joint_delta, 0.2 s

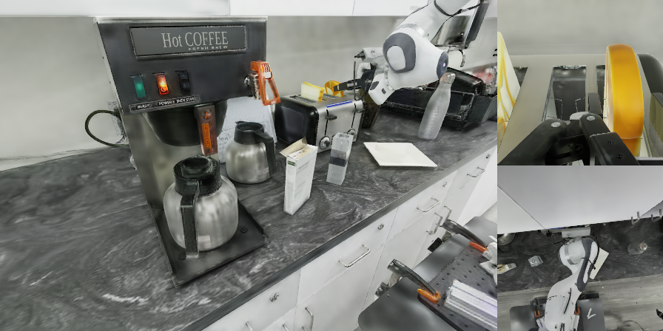R joints -22 14 6 -118 145 155 27, 703 -174 217, 95 0 -32, -1 -100 -3, 41. Camera 49 634 426, 75 -43 -49, -51 -86 -3

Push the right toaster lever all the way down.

R500498500500503497498499
